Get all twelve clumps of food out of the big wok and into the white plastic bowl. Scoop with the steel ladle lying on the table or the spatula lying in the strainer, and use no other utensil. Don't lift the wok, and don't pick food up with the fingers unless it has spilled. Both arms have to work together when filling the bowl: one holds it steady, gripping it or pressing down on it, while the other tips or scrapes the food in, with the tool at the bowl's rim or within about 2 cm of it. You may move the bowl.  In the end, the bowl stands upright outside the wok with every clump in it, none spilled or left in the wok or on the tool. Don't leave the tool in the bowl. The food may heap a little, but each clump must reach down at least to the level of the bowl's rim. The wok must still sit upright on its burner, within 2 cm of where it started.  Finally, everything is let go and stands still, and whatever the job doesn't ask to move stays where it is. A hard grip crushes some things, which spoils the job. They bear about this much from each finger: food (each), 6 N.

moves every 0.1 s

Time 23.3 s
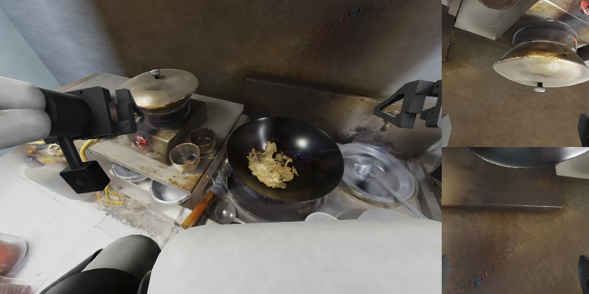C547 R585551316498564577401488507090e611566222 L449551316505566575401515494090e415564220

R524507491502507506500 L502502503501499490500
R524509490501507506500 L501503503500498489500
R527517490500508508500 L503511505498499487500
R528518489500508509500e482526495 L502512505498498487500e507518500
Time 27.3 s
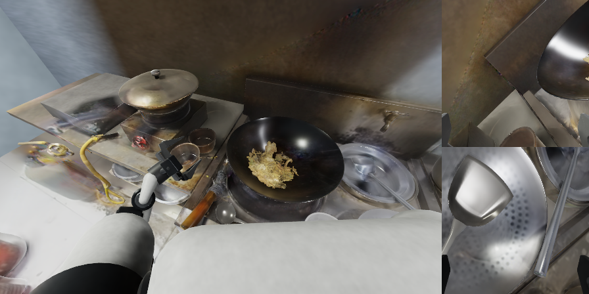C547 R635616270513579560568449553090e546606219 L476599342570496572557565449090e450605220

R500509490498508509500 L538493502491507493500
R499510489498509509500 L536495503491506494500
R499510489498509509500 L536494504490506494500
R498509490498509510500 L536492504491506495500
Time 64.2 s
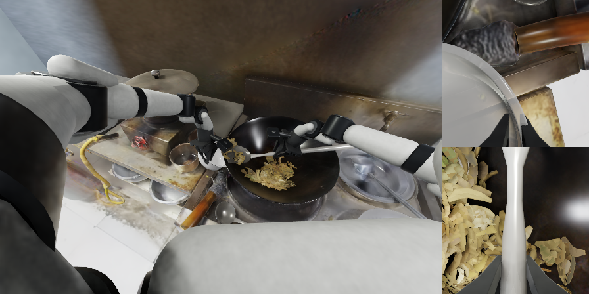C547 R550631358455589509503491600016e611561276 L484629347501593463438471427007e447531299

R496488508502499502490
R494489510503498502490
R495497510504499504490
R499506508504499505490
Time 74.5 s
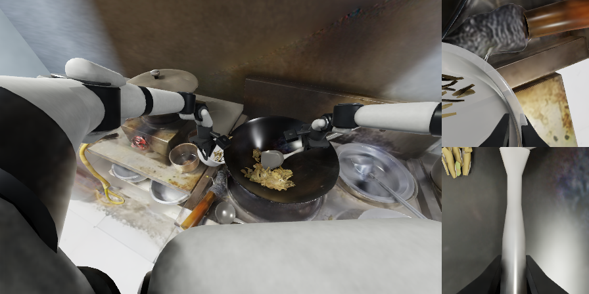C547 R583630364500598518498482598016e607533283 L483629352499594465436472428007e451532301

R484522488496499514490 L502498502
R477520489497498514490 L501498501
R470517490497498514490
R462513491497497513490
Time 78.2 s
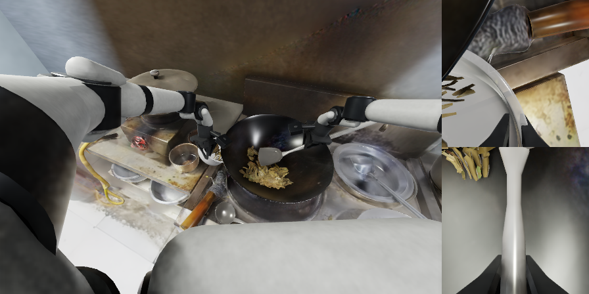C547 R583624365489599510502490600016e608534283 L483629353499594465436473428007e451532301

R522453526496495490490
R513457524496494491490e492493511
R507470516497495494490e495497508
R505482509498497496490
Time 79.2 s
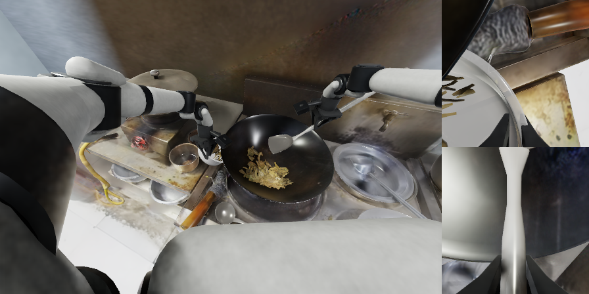C547 R589609375501600505494495600016e604530287 L483629353499594465436473428007e451532301

R501497500
R501498500
hold
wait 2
R500507496500499502490
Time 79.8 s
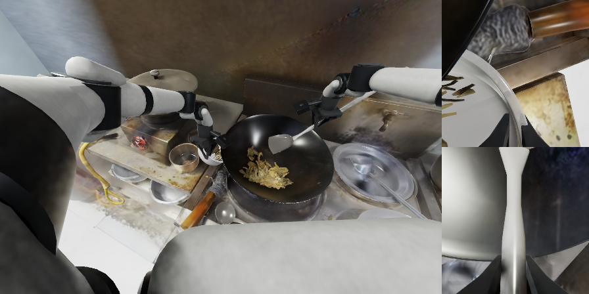C547 R589609375501600505494496600016e604530287 L483629353499594465436473428007e451532301

R499514492500498505490
R498526487500498509490
R497536483500497511490
R495538482500497511490
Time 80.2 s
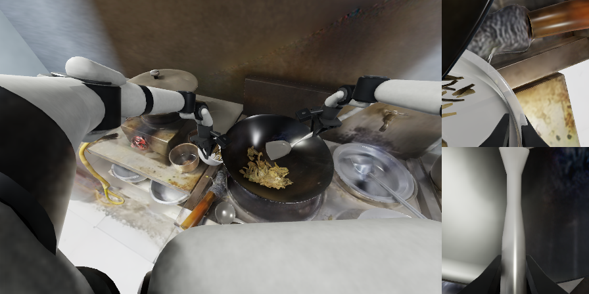C547 R588616371491600504489495599016e607533285 L483629353499594465436473428007e451532301

R496537485500498510490
R496536489501499510490
R496536490501499510490e504527496
R495535494500500509490e502529499
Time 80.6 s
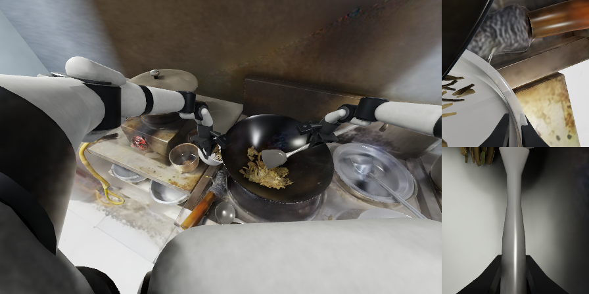C547 R586630366476597504487493599016e608542283 L483629353499594465436473428007e451532301

R497537494499500507490
R499528496500501504490
R494514499
R494503502
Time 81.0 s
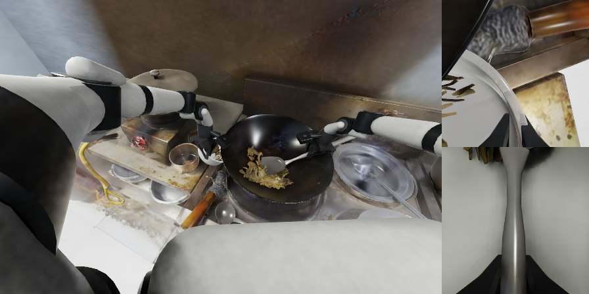C547 R587640364472596502488495599016e608548284 L483629353499594465436473428007e451532301

R496500503
R496500502501500501508
R496500502
R497501501
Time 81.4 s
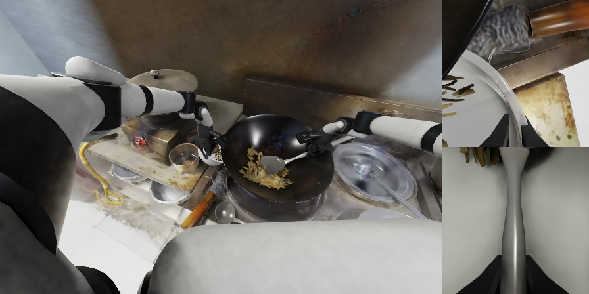C547 R587639365472596503488494599016e608548284 L483629353499594465436473428007e451532301

hold
hold
R500499500500500500514
R500499500500500500511
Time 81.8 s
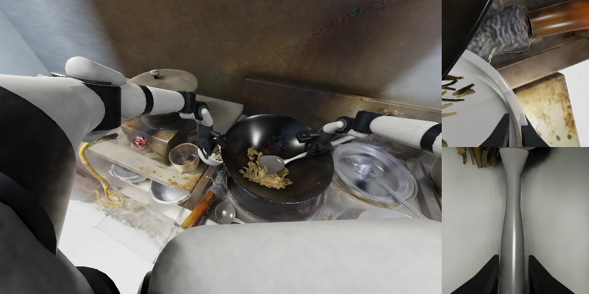C547 R587639365472596503488493599024e608548284 L483629353499594465436473428007e451532301

R500500499500500500507
hold
hold
hold
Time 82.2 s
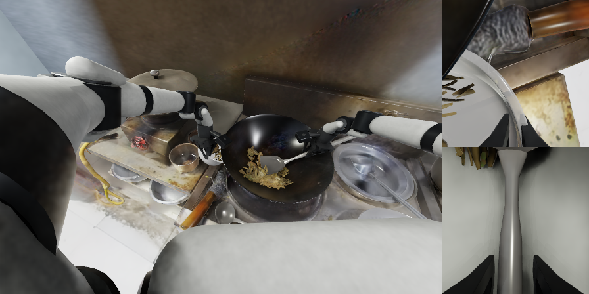C547 R586639365471596504488492599027e608548284 L483629353499594465436473428007e451532301

R501500499500500499514
R500500500500500500514
R500500500500500500508
hold
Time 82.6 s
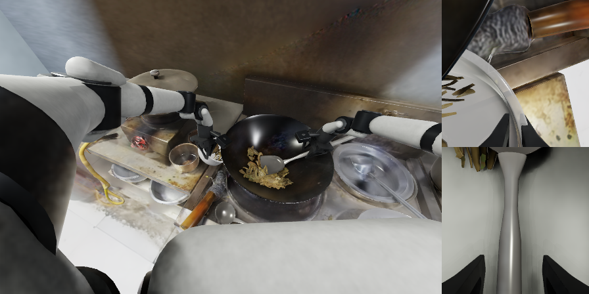C547 R586639365471596504488492599040e608548284 L483629353499594465436473428007e451532301

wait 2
R502494500
R503489499
R507478497
R510467496
R512456490
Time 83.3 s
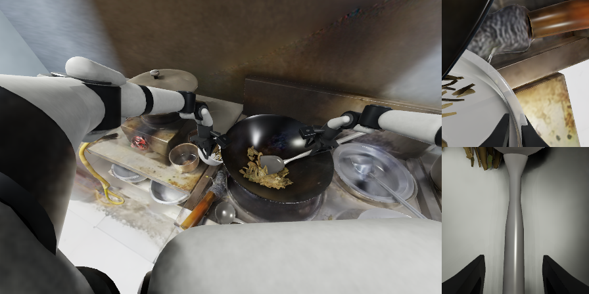C547 R587631364470595504487492599040e610542281 L483629353499594465436473428007e451532301

R512453483
R512461476502497499500e515470471
R512469473505494499500e514473468
R510487471508490500500
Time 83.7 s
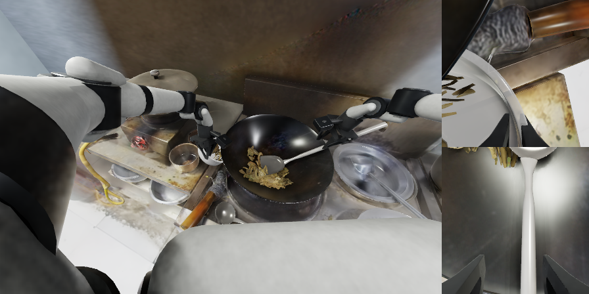C547 R591615357470595509480485597040e616531271 L483629353499594465436473428007e451532301

R510501470510488501500
R509506470511487501500
R508503473512487501500
R507502474513487500500
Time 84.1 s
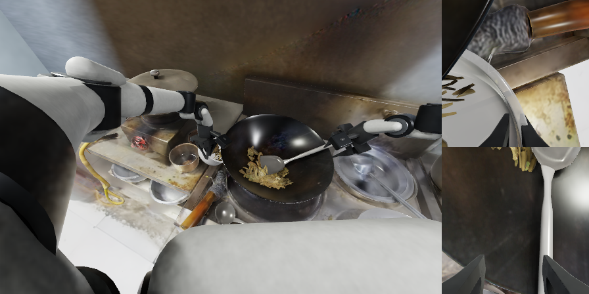C547 R593616347465592520463467587040e618525262 L483629353499594465436473428007e451532301

R507502473513486500500
R506503472512486501500
R507503474512487501500
R505503473512486501500
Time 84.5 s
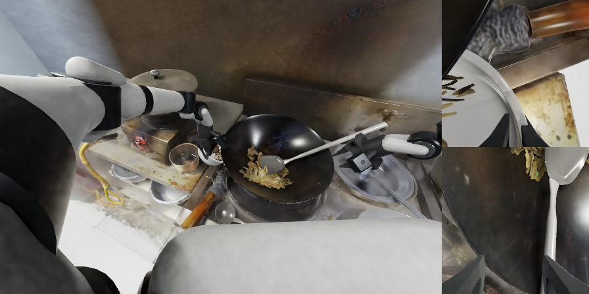C547 R596616337459586530448450569040e618521257 L483629353499594465436473428007e451532301

R504502473512486501500
R504505475511488501500
R504508477509489501500
R501507486505494501500
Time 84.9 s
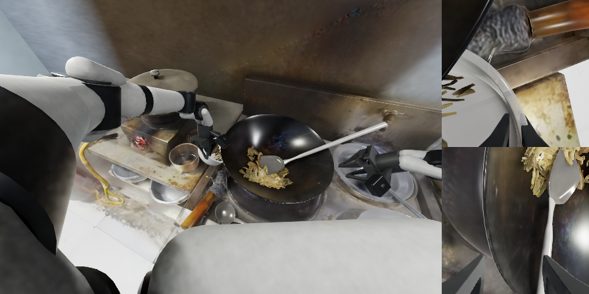C547 R598618328452580535438440551040e618520255 L483629353499594465436473428007e451532301

R500510494502498500500
R500511499
R499513498
R499512498500499501500
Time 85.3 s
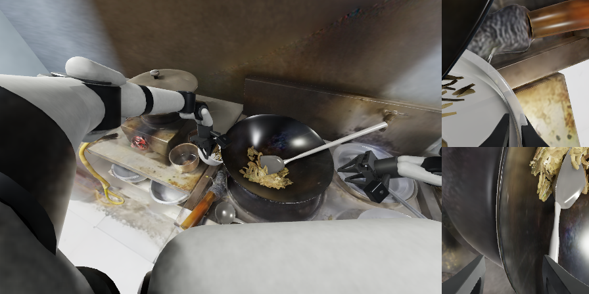C547 R598622327451580536438439549040e619522256 L483629353499594465436473428007e451532301

R500510499
R501507499
R499505500
R500506501
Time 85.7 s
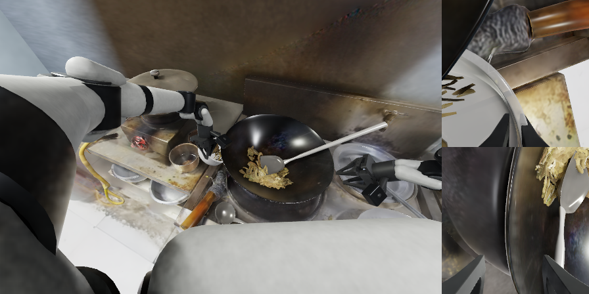C547 R598625327450579535438439549040e619524257 L483629353499594465436473428007e451532301

R500508501
R500507501
R501503501
hold
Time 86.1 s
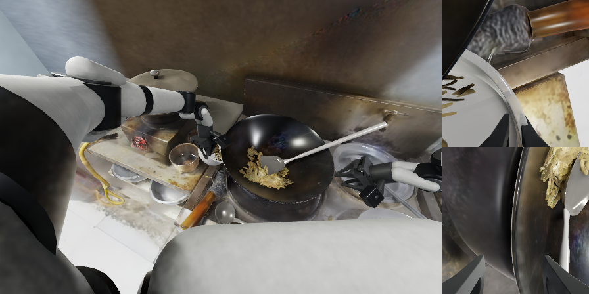C547 R597627327450579535438439550040e619525257 L483629353499594465436473428007e451532301

hold
hold
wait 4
R498502501
R497504502
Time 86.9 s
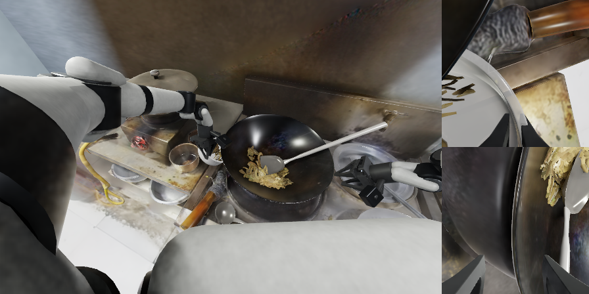C547 R597627327451579536438439549040e619526258 L483629353499594465436473428007e451532301

R494509503
R493513504
R491515505
R491516504
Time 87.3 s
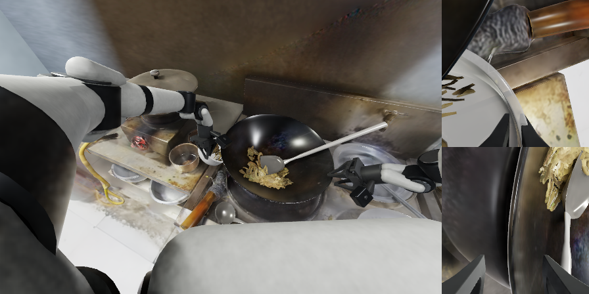C547 R594632329450578536439438549040e619530259 L483629353499594465436473428007e451532301

R494512503
R496509501
R499504500
R501502499
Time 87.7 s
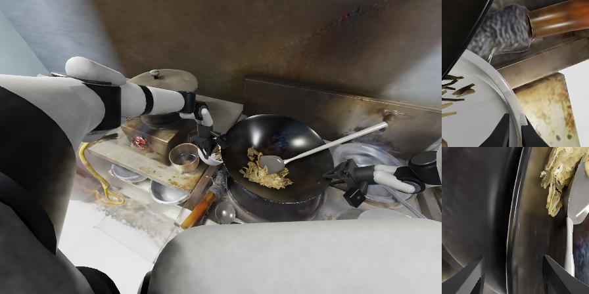C547 R592634330449578536439438549040e619532261 L483629353499594465436473428007e451532301

R502501499499500498460
R502501499499500498460
R501501498499500499475
R502501498499500499495
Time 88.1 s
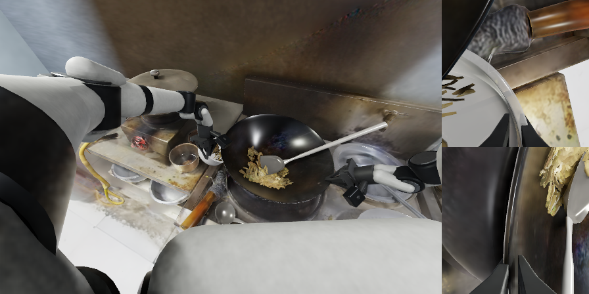C547 R592634331450578536438438549006e619532260 L483629353499594465436473428007e451532301

R502501499499500499495
R502501498499500499495
R502501498
R501501498
R500501497
R499500495499502499495
R496500491499505499495
R496500488499507499495
R495499486498508499495
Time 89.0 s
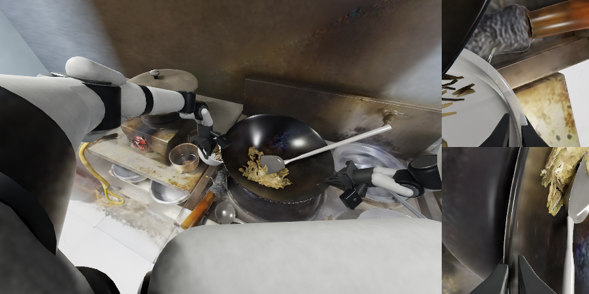C547 R590634328454579539441439553006e619529259 L483629353499594465436473428007e451532301

R494498485498508499494
R494498484498508499494
R494498484498508499494
R494498484498509499495
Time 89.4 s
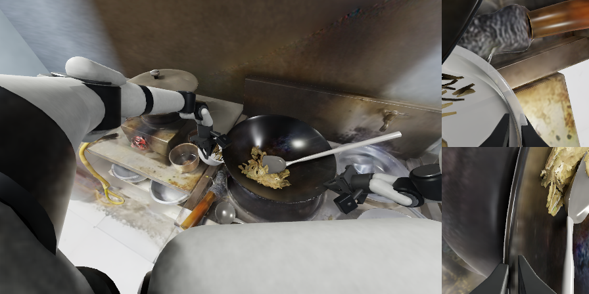C547 R588633325459580543445440559006e619525256 L483629353499594465436473428007e451532301

R494498485498509499495
R494498485498509499495
R494498485498509499495
R493498486498509499495
